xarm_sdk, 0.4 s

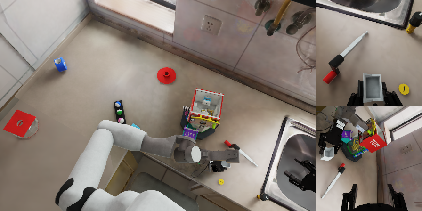R 416 -341 252, 36 88 -33, 60 5 80, 60. L 369 -158 49, 29 -65 -70, -92 -39 -2, 32. Camera 99 26 1024, 36 19 -91, 47 -88 0
right.set_servo_cartesian([415.8, -340.6, 251.6, 112.3, -30.8, 146.0])
right.set_gripper_position(727)
left.set_servo_cartesian([369.3, -157.6, 48.5, -178.5, -45.2, -68.3])
left.set_gripper_position(392)

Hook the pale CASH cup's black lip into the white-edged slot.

right.set_servo_cartesian([415.7, -340.6, 251.6, 112.2, -30.9, 146.0])
right.set_gripper_position(716)
left.set_servo_cartesian([402.9, -160.2, 139.4, -147.2, -53.4, -92.4])
left.set_gripper_position(0)
